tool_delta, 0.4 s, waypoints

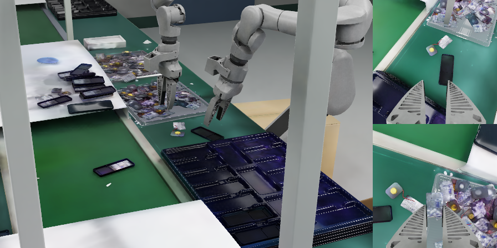R -77 767 1927, -6 100 3, -62 -6 79, 39. L 91 741 1722, -28 93 24, 65 0 76, 57. Camera 837, 0 40 91, 100 0 0

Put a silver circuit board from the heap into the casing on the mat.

R493459491503501449489 L419372465516500462499
